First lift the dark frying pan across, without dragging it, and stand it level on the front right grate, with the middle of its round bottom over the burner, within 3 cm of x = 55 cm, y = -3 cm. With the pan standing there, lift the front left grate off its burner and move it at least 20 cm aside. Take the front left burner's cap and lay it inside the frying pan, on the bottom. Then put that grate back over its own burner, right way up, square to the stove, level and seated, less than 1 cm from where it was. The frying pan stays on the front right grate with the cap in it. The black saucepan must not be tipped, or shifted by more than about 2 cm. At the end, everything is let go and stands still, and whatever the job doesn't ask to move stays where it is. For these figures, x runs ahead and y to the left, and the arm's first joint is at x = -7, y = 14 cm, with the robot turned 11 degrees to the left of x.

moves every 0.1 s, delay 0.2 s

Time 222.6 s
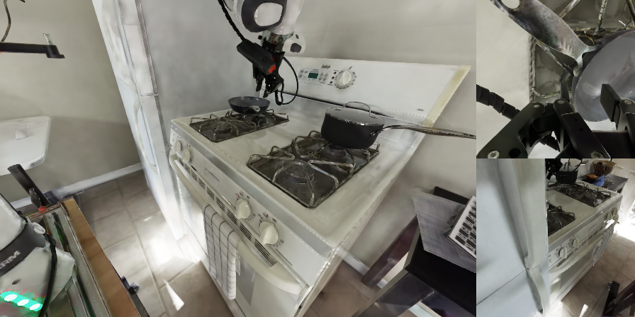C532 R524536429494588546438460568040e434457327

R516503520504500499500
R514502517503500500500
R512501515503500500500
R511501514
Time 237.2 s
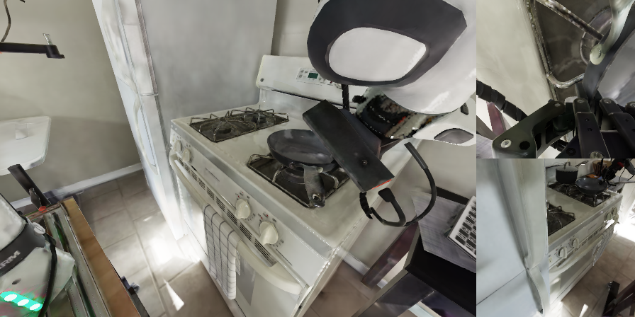C532 R557557333509586550460457581009e441452302

hold
R499500500500501500531
R499500500500501500531
R499500500500500500530
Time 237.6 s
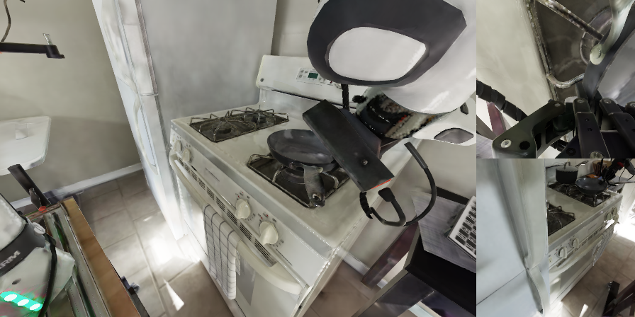C532 R557557333509586550460457581009e441452302

R497503499499500500521
R495506498499500501513
R495507498
R495507497
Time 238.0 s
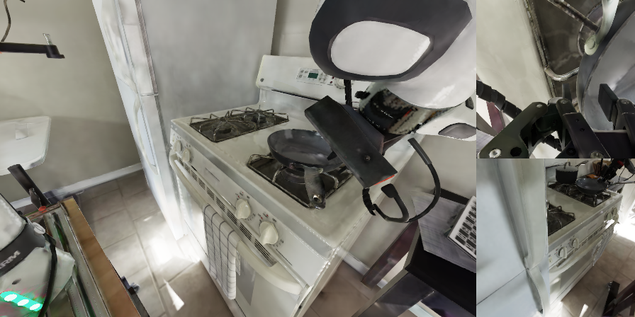C532 R558556334511585551460457581038e441452302

R495506498
R497504498
R499502498
hold
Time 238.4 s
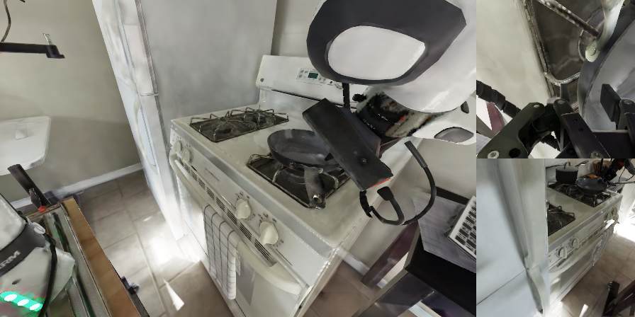C532 R557557334510586551461456581040e441452302

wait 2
R499490493
R498480487
R492461483499499499500
R485446482
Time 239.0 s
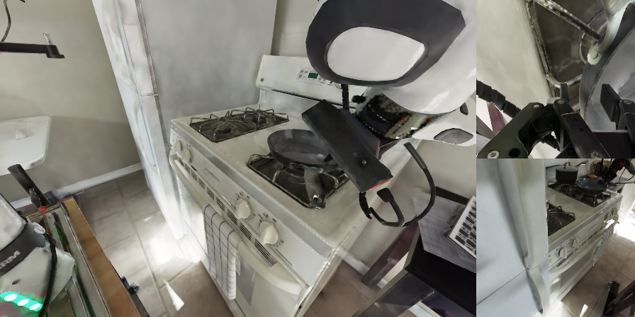C532 R557557333510586550460457581040e440452302

R475453500500496499540
R467466518499494499540
R462483532499493499540
R461495541498493499537
